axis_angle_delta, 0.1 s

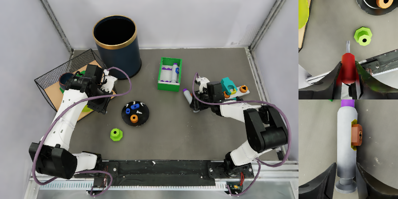R 333 -176 28, 57 42 -71, 37 -90 -23, 35. L 222 265 188, 25 -10 -96, -41 -91 -1, 22. Camera -157 31 965, 48 3 -87, 1 -100 -3

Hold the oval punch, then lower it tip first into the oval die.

right position: 0.0 0.3 -0.2; rotation: 0.73 0.68 0.09 1.5; gripper: 3.5
left position: 0.0 0.0 0.0; gripper: 0.0
